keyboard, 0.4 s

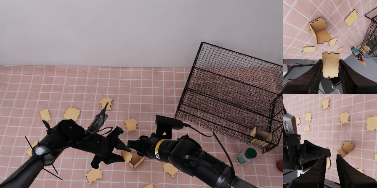R 1 739 219, -46 83 31, 87 48 1, 19. L -52 796 209, 69 72 -7, 57 -48 67, 30. Camera 939, 0 88 47, 100 -1 0

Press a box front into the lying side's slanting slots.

R> d1 r1 w2 L> d5 r9 w19 k14 q14 l9 x11
